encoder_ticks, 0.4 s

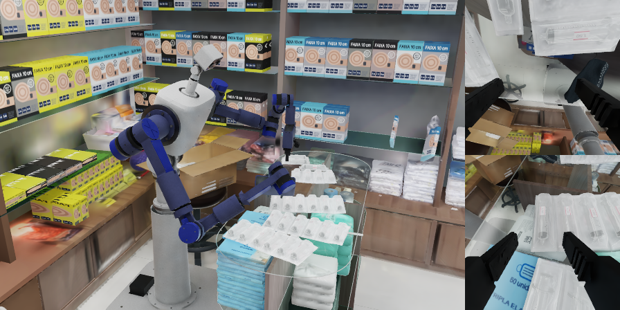R joints -32 75 67 -96 74 101 -56, 497 -86 74, -16 70 -70, 98 21 -1, 47. L joints 3 57 -36 -112 -77 117 -75, 454 359 82, -1 0 -100, 11 -99 0, 77. Base. Camera 856 -1649 827, -31 89 -34, 95 33 0
1679,2902,2806,952,2890,3201,1410,47,2081,2699,1633,777,1175,3384,1196,77,0,0,2048

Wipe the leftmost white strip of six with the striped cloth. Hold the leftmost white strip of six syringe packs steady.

1679,2902,2806,952,2890,3201,1410,46,2037,2817,1722,777,1163,3363,1124,78,0,0,2047
